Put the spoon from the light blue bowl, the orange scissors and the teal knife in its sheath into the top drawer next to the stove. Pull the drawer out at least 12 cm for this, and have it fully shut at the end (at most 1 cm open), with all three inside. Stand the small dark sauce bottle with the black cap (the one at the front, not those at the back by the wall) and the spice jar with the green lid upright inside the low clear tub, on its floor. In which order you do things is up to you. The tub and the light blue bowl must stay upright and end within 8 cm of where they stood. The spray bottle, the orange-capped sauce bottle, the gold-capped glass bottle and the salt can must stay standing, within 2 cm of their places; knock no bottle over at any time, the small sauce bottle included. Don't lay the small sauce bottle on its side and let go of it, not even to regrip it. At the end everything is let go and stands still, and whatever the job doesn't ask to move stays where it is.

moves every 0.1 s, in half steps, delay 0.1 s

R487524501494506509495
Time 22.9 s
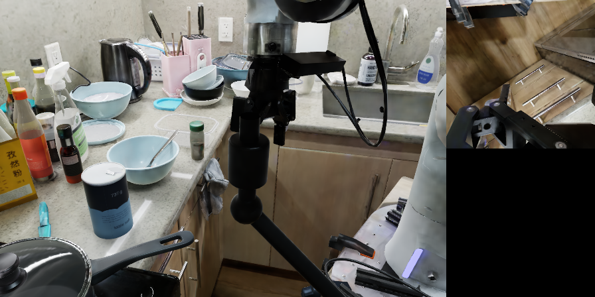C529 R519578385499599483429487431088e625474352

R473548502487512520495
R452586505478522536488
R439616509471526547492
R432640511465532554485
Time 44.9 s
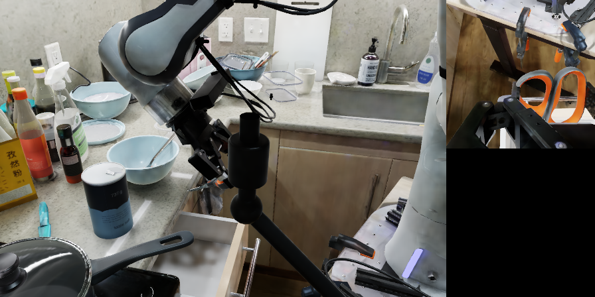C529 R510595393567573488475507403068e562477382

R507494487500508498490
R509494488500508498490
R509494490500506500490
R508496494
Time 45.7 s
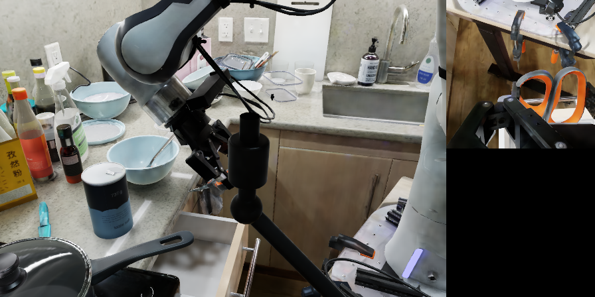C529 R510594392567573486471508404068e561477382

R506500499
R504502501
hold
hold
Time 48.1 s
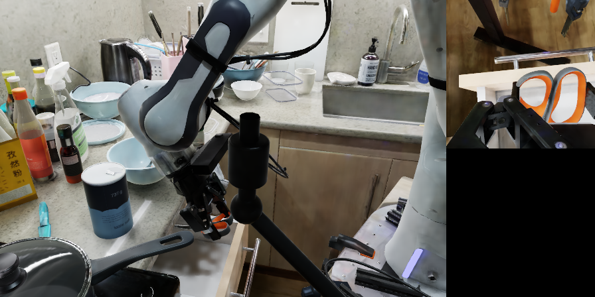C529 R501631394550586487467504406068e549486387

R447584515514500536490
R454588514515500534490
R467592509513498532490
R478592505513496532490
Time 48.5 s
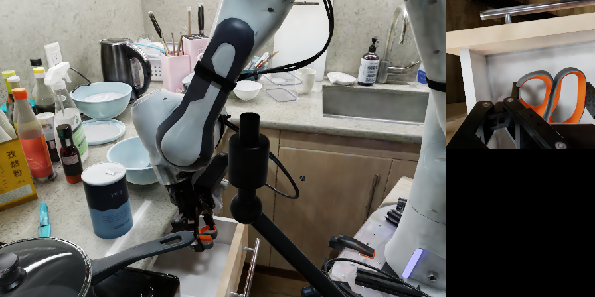C529 R491642396530595491464502407068e546488388

R492590500512494529490
R503586497510492527490
R507574495508492520490
R508564494507492516490
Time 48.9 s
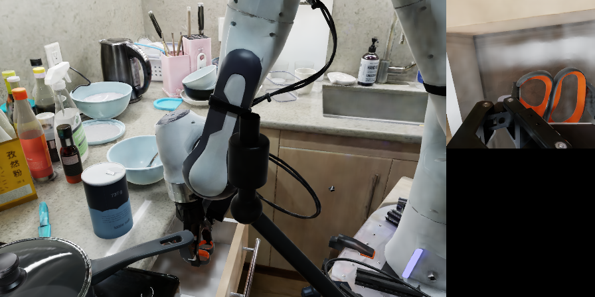C529 R490655397513599496465501406068e542493389

R503544495506494510490
R499526496505494505490
R497514495
R497508495
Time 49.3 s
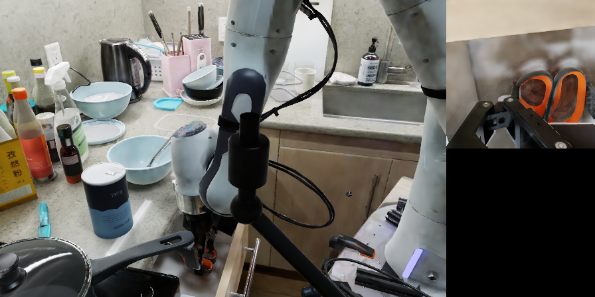C529 R490660397507600498467500406068e539496389

R499508494502496498515
R501508494502496498515
R501508494500498498515
R501508496500500498509
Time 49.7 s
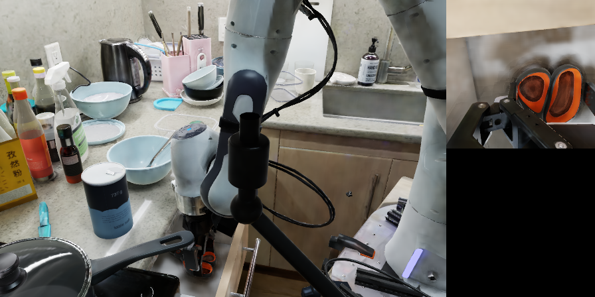C529 R490660397507600499468501405078e539496389

R500508498
R500506500
R498504502
R495502503
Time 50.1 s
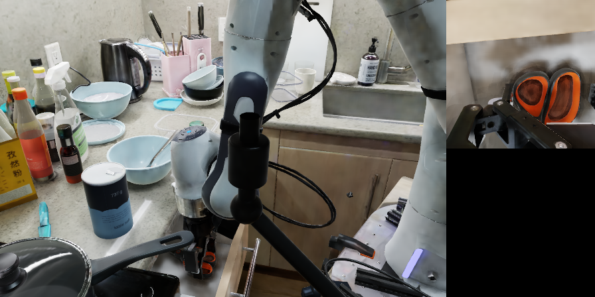C529 R491661396508600499468501405083e539497388

R495500503
hold
hold
hold
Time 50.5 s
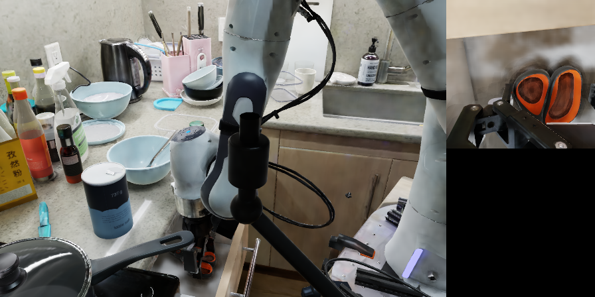C529 R490661396507600499468501405083e538497388

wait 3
R504476499
R507450497500500502500
R513406497501500504500
R522368495
R533332491501500506500
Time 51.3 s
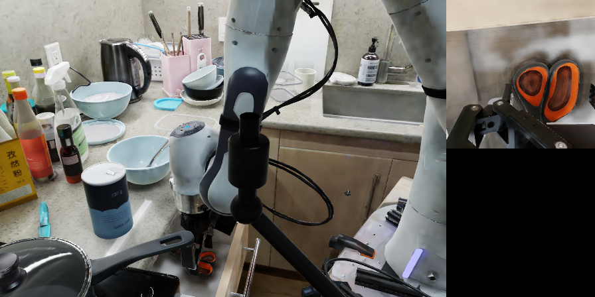C529 R489657397506600499468502405083e542493388

R540310488501500506500
R533302501499490504495
R525304516500480502495
R497324549501460496488
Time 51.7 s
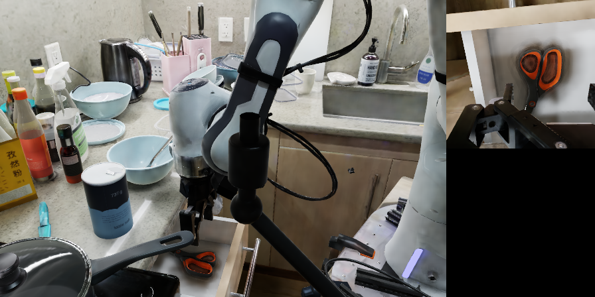C529 R489633398504600501469503405080e558480383

R473346576500444492491
R448368595499432487484
R429384607500426484491
R416398616502422482485
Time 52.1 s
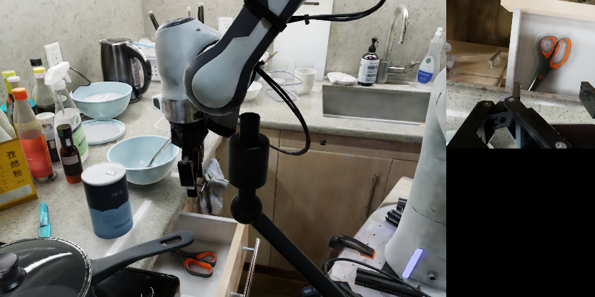C529 R485609409507600504494505400063e571473381

R408410619502420480492
R401430621501418478488
R396448622501418478494
R394480624499418477494
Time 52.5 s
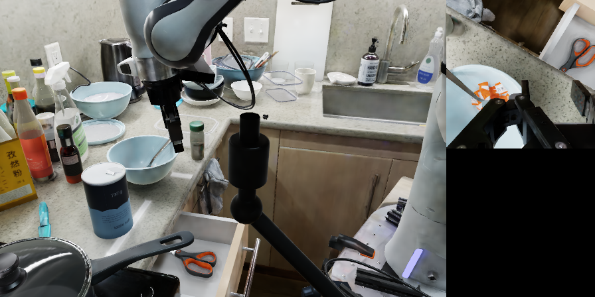C529 R473593427513598512532508406047e566475384

R392504623499418477500
R401524611499426479500
R409532596498434481500
R435526561497454487500
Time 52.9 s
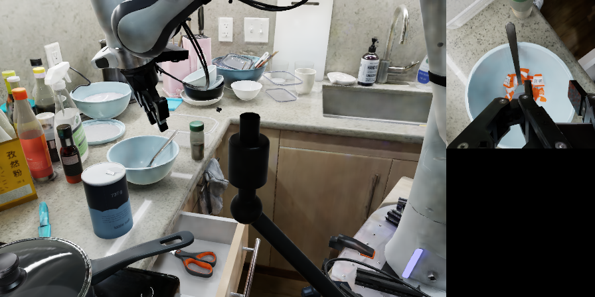C529 R460591445517596521565505424044e554484392

R456516531496470491500
R475504511495482495500
R485496501495488497500
R489494495494490499500
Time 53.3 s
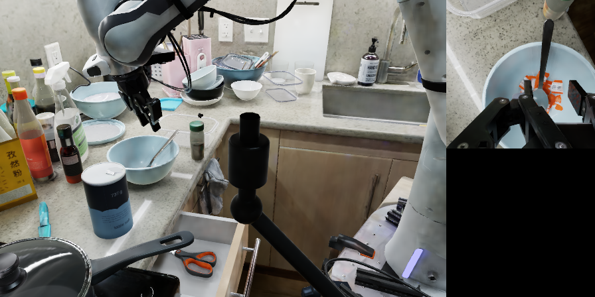C529 R455595452519595523574502432044e547490395

R491496494494492499500
R494500492496494499500
R494504492
R496504491
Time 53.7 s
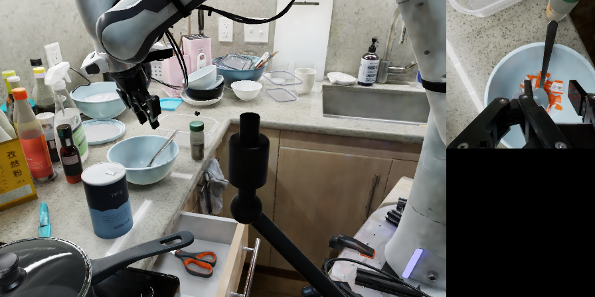C529 R454594452519595524576501435044e547491396

R497504493
hold
hold
hold
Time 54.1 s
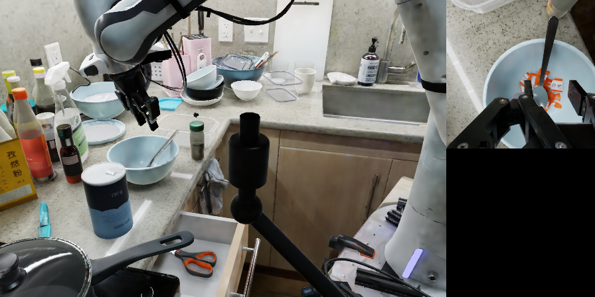C529 R453594451519595523577500436044e547491396

hold
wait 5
R507520504500504500500
R513544507502506498500
R518570510503510497494
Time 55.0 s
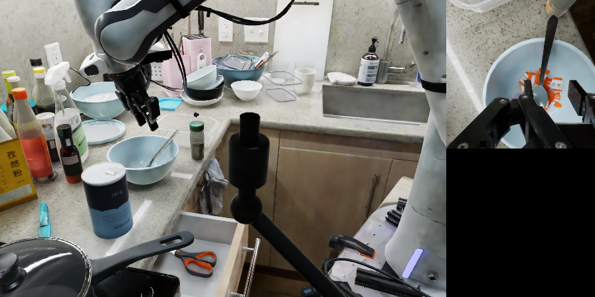C529 R454595451519596522576500435044e546491396

R522590511505514497494
R519592515508514500495
R518586519510512500500
R516570520510508502500
